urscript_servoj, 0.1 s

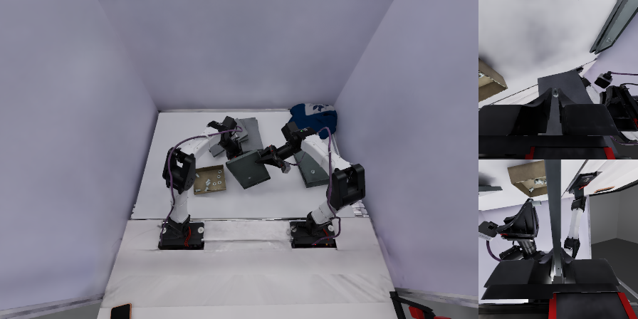R joints 19 93 76 -66 -59 108, 243 -46 244, -23 83 -51, -97 -18 16, 11. L joints -29 115 96 -61 34 -43, 287 13 140, -15 -56 -81, 23 -82 53, 15. Camera -167 40 969, 50 -1 -87, -1 -100 0
servoj([0.3318, 1.6250, 1.3319, -1.1591, -1.0271, 1.8877]) # right
rq_move(223) # right
servoj([-0.5096, 2.0003, 1.6705, -1.0634, 0.5971, -0.7538]) # left
rq_move(212) # left

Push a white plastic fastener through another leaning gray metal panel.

servoj([0.3289, 1.6604, 1.3672, -1.1643, -1.0253, 1.8828]) # right
rq_move(255) # right
servoj([-0.5394, 2.0372, 1.6121, -0.9771, 0.6091, -0.7930]) # left
rq_move(255) # left
